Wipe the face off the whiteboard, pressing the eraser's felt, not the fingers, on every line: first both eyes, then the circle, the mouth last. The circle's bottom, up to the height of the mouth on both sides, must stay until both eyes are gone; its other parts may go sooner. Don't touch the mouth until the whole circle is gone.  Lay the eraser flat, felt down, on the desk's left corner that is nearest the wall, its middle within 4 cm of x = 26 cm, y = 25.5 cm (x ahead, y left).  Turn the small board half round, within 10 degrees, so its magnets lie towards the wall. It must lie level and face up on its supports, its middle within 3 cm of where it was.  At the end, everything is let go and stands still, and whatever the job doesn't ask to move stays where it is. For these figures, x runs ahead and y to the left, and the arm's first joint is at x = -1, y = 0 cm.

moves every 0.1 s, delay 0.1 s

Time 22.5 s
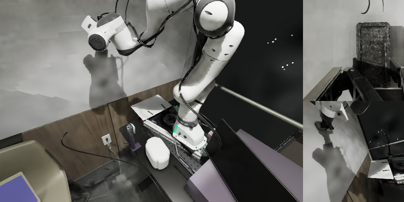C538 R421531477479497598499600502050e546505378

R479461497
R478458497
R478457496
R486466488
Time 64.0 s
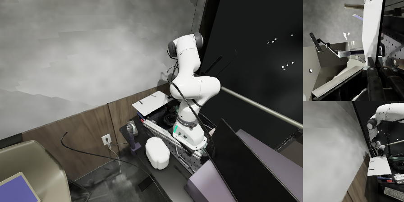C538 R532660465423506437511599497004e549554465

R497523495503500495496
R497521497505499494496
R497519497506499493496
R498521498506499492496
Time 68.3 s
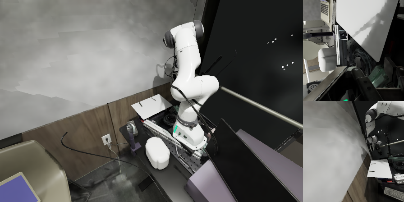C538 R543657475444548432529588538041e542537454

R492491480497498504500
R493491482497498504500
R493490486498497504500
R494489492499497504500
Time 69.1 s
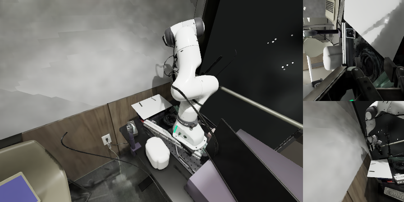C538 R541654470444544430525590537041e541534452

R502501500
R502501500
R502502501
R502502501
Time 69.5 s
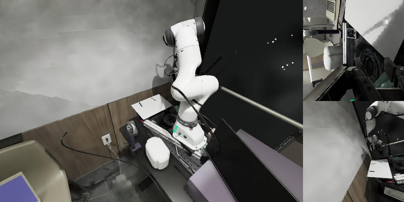C538 R541654470444544430525590537041e542533451

hold
hold
hold
hold
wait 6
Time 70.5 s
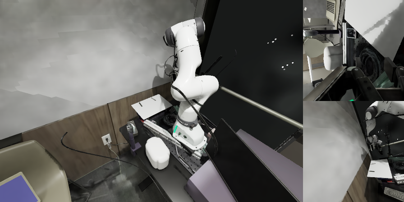C538 R541654470444544430525590537041e542533452

hold
hold
hold
hold
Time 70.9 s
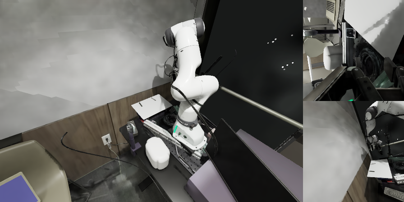C538 R541655470444544430525590537041e542534452

hold
hold
hold
hold
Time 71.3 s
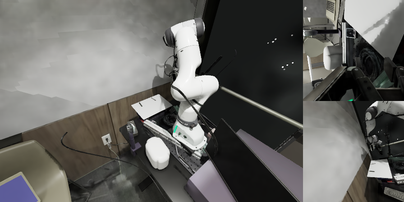C538 R541655470444544430525590537041e542534452

done
